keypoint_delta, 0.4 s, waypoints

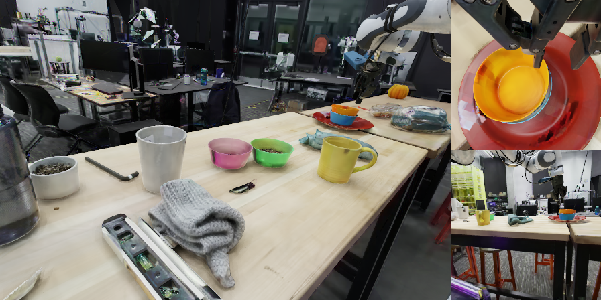R 565 158 1016, -1 96 27, -4 27 -96, 35. Camera 295, 3 39 92, 100 -8 0

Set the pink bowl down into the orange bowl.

R397495471478499503488502495
